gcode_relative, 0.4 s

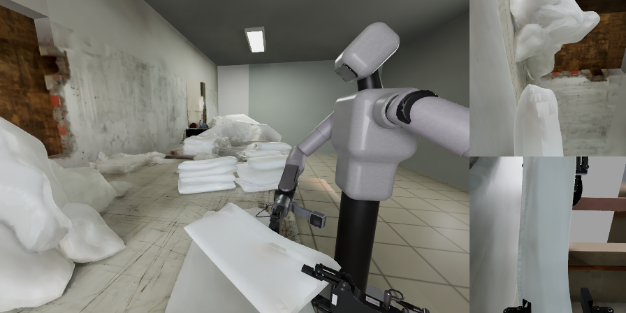R 336 307 110, 22 98 0, 0 0 100, 46. L 265 457 109, 90 -44 1, -1 0 100, 45. Camera 350 794 426, 18 -96 -20, -98 -18 0

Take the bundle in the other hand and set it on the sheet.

T1 G91 G1 X-0.2 Y-1.1 Z0.9 A0.1 B0.2 C0.0 S70.4
T2 G91 G1 X0.0 Y-1.0 Z0.1 A0.0 B0.0 C0.0 S31.7
